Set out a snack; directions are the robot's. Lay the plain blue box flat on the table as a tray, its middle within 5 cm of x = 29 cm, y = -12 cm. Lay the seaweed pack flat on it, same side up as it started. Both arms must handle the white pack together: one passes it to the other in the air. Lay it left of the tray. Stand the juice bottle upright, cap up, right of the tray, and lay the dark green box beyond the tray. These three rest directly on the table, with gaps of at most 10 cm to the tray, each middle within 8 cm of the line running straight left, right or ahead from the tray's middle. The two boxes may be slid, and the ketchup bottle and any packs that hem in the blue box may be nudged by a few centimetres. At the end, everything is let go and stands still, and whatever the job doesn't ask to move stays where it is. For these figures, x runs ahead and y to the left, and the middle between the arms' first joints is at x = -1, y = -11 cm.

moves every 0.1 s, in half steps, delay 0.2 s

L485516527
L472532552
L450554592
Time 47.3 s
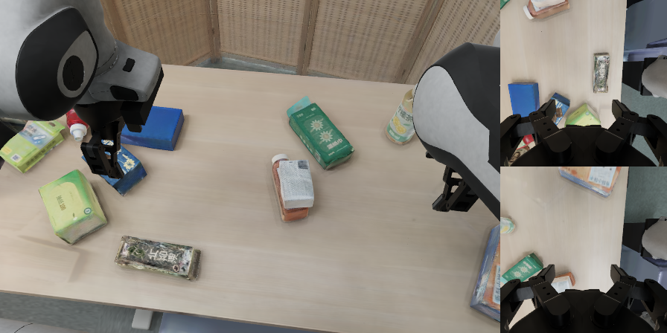C558 R566633322498600501485500401085e552548204 L445634338501600499484499401085e427547223

L432574621
L421588643
L417596651495502504500
L418598655494502505500
L419598657494504505500
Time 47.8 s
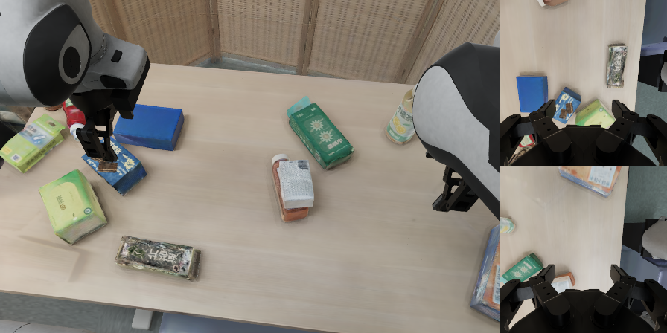C558 R566633322498600501485500401085e552548204 L437642353502600502485502401085e428543238

L417598658495504504500
L419598659495504504500
L419598659
L421598660
L423600658
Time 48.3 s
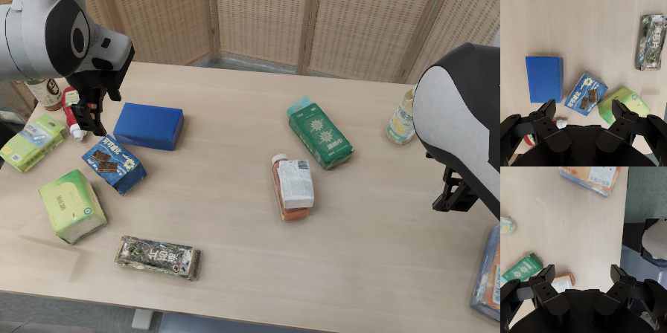C558 R566633322498600501485500401085e552548204 L424656376500600501485501401085e430541268

L423600661
L430612645
L436624633
L456624597
L473620566
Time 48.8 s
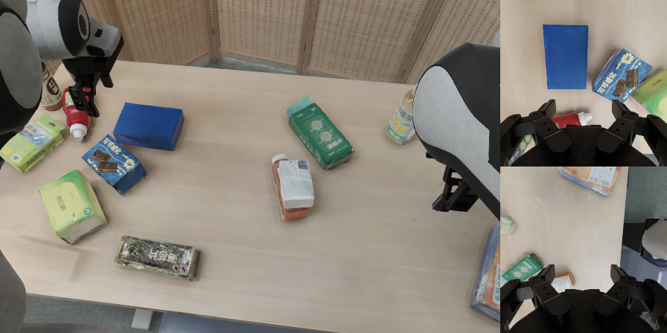C558 R566633322498600501485500401085e552548204 L410673403500600499485499401085e429552300

L489584541
L498548527
L500520520
L501506517
L498504514
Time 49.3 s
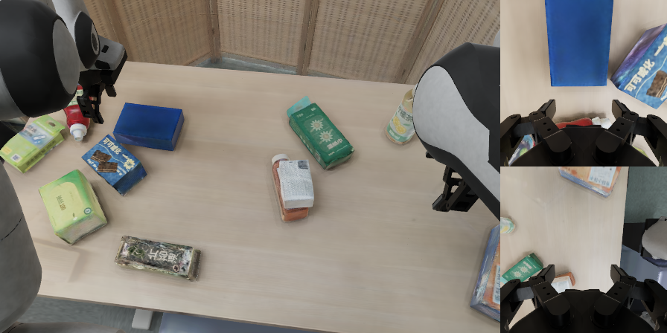C558 R566633322498600501485500401085e552548204 L405689411499600497485497401085e428563314

L500508510
L499510506
L499510506
L498508504
L500504503
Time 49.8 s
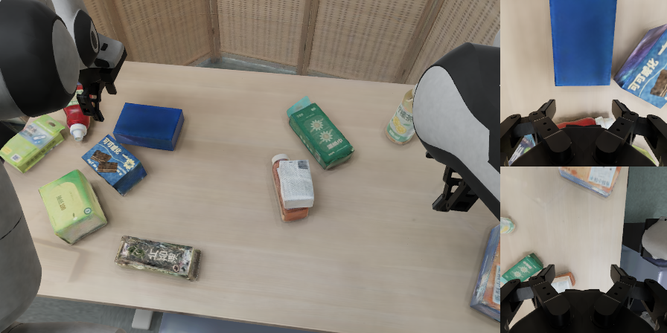C558 R566633322498600501485500401085e552548204 L405689413500600499484499401085e428564315

hold
hold
hold
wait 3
L498518501500500500484
L498538504500500500484
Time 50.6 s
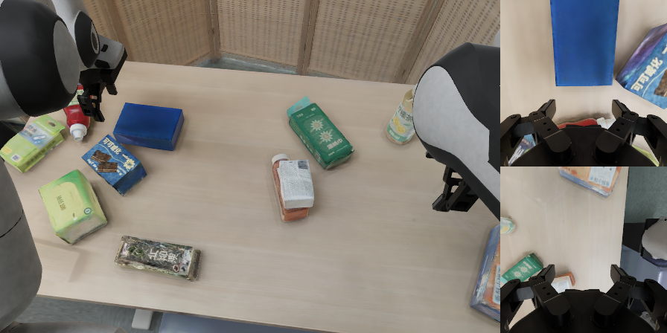C558 R566633322498600501485500401085e552548204 L405690413500600499484499401085e428565316

L498560504500500500487
L498576504500500500495
L505572504
L514560505500502500500
L528536506500506500500
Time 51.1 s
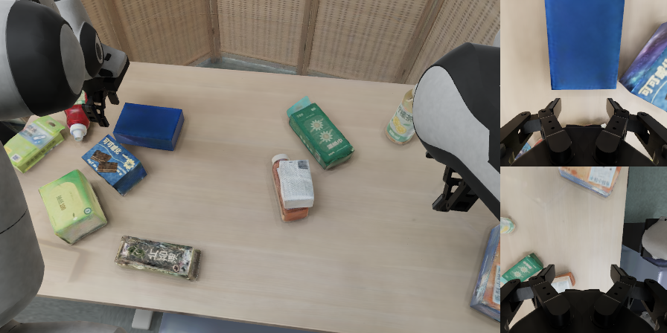C558 R566633322498600501485500401085e552548204 L405697413500600499484499401068e427568318

L536516507500508500500
L556502510501518502500
L573498512501528502500
L597498508501540502500
L614498503500548503500
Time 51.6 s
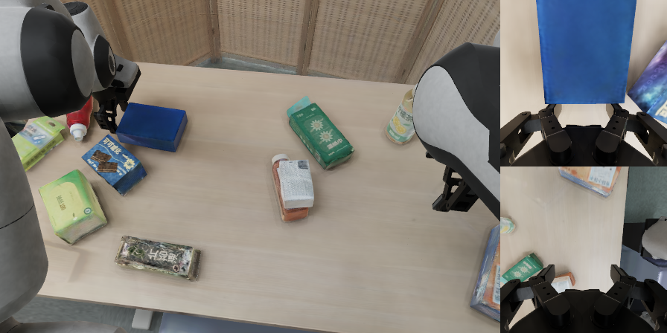C558 R566633322498600501485500401085e552548204 L411704414501600499479499402068e428571321

L622498494501554504500
L625496484499556506500
L622496471499558506500
L619496458499558506500
L614494442501558504500
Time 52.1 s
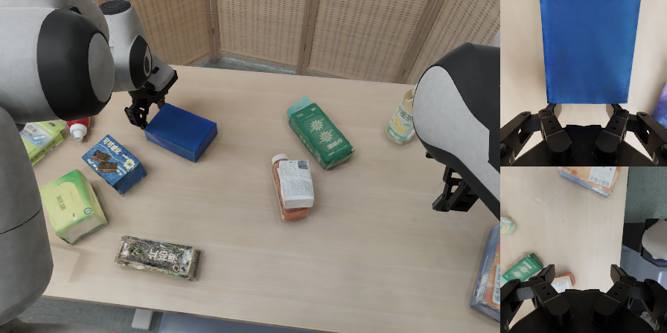C558 R566633322498600501485500401085e552548204 L434704415502600499451500413068e434571321

L610492430501556504500
L602488416501554504500
L597486407502550506500
L587486400502546506500
L577486394502542506500
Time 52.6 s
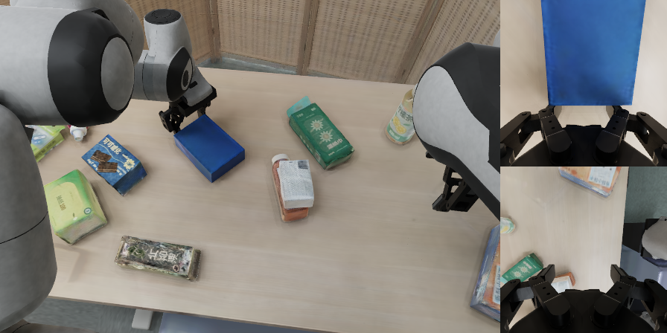C558 R566633322498600501485500401085e552548204 L456705409502600499426501433068e440569319

L565486391501538504500
L555486391501534504500
L543486393501528504500
L537486395502524506500
L532486394502520506500
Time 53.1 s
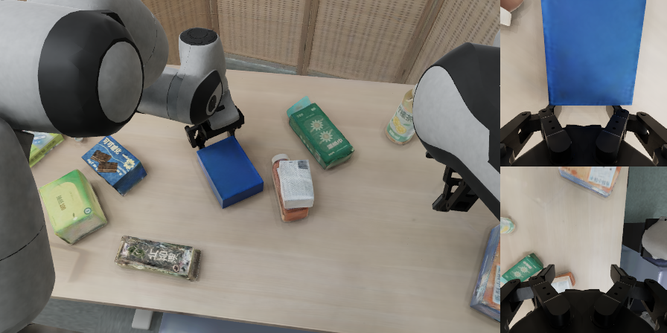C558 R566633322498600501485500401085e552548204 L476705393502600499411501455068e445563313

L531486393501518504500
L528486392501514504500
L525486392501512504500
L521488390504510505500
L520488388504506505500
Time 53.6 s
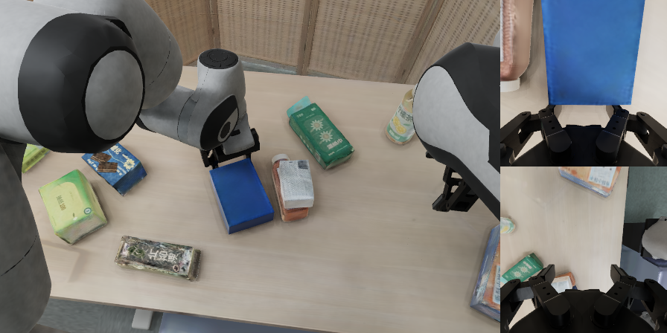C558 R566633322498600501485500401085e552548204 L485705377502600498406501466068e448558307

L517488385504502505500
L516488384
L515486385502496506500
L512486385501494504500
R484506499500488500500 L507486395502492503500
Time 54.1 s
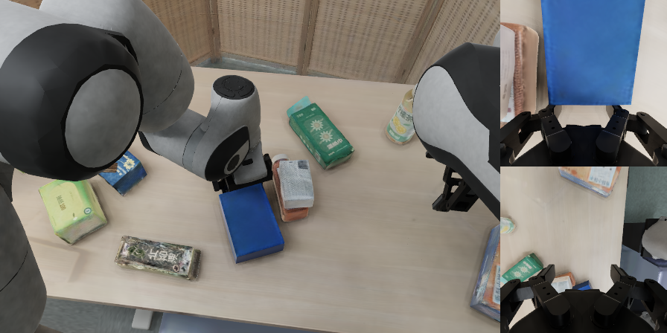C558 R566633322498600501485500401085e552548204 L491705359501600499404501471068e450554300

R472512499500478500500 L505488405502492503500
R443524499500456500500 L496488432502492503500
R419534497500440500500 L491490456502494503500
R398546496499424498500 L483468488502496503505
R387554494497414500500 L477446513502496503505
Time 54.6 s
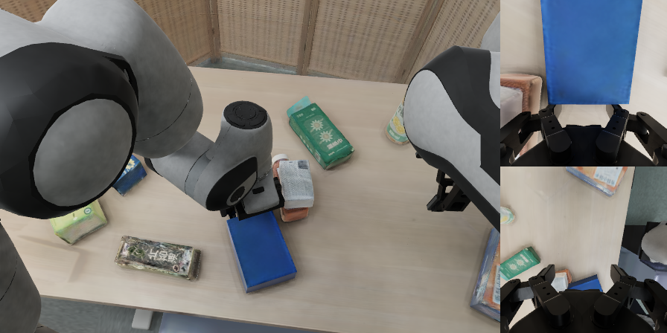C558 R563633322498600501494500400085e553548204 L495704345501600498405500469068e451551293

R379558495498410501500 L473404514501494502514
R378560496498408501500 L469370509498494501511
R378560496498406501500 L435366520489480499509
R379560498497406502500 L403374532482468496500
R379560498496406501500 L373394545475456491500
